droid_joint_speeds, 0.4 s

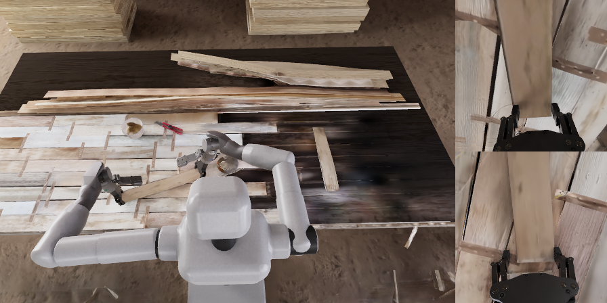R joints 80 0 -105 -60 36 30 53, 411 132 17, -11 34 -94, 95 31 0, 71. L joints -108 94 129 -99 -5 24 -68, 289 498 24, 0 0 -100, -95 -32 0, 53. Camera -151 -12 1224, 50 -1 -87, -2 -100 0

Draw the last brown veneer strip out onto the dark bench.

[0.00, 0.00, 0.00, 0.00, 0.00, 0.01, 0.00, 0.52, 0.00, 0.00, 0.00, 0.00, 0.00, 0.00, -0.01, 0.52]
